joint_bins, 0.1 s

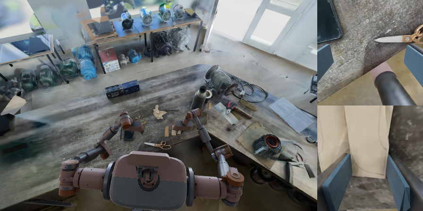R joints 141 -80 -126 -67 43 103 23, 486 -190 17, -2 15 -99, 14 -98 -16, 35. L joints -119 -93 138 -117 -31 126 -62, 391 143 171, 4 -18 -98, -12 -98 18, 78. Camera -128 -39 1388, 53 3 -84, 7 -100 1

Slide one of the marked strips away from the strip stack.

130 128 129 124 129 133 130 100 128 128 128 128 128 128 128 255
